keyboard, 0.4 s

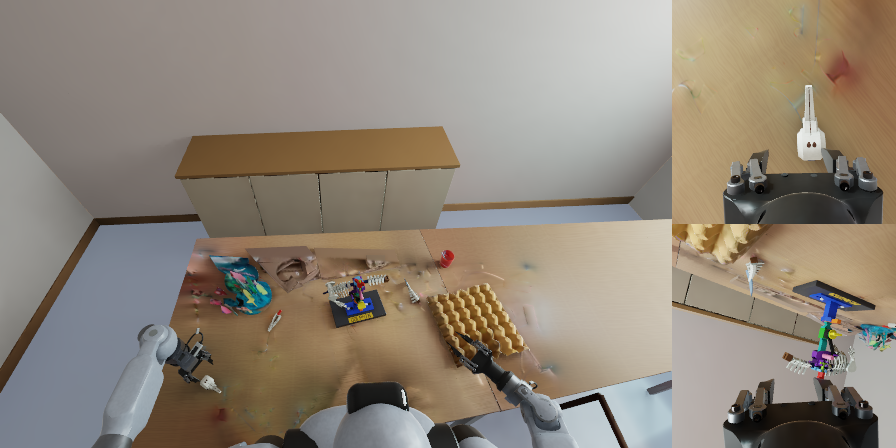R 376 1076 416, -64 11 76, -72 26 -65, 47. L -488 1192 349, 13 99 1, -52 7 -85, 61. Camera 1290, -2 75 66, 100 2 0

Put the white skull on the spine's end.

L> a7 f14 s6 k1 j1
